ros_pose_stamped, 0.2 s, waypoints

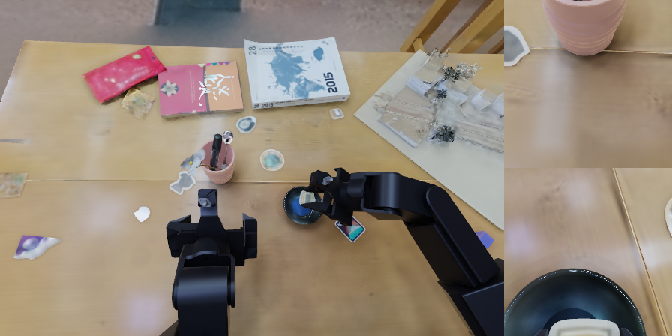R 432 -44 70, 18 63 -76, 96 -26 1, 33. L 380 152 131, 64 0 -77, 0 -100 0, 99. Camera 303 104 617, 35 -4 -94, -4 -100 3
right_pose: {position: {x: 0.4323, y: -0.0441, z: 0.0704}, orientation: {x: -0.745, y: -0.570, z: -0.279, w: 0.207}}
right_gripper: {position: 0.0331}
left_pose: {position: {x: 0.3803, y: 0.1519, z: 0.1306}, orientation: {x: -0.940, y: 0.000, z: -0.340, w: 0.001}}
left_gripper: {position: 0.0987}

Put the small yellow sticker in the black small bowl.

right_pose: {position: {x: 0.4248, y: -0.0445, z: 0.0423}, orientation: {x: -0.747, y: -0.573, z: -0.266, w: 0.207}}
right_gripper: {position: 0.0283}
left_pose: {position: {x: 0.3803, y: 0.1518, z: 0.1305}, orientation: {x: -0.940, y: 0.000, z: -0.340, w: 0.000}}
left_gripper: {position: 0.0996}
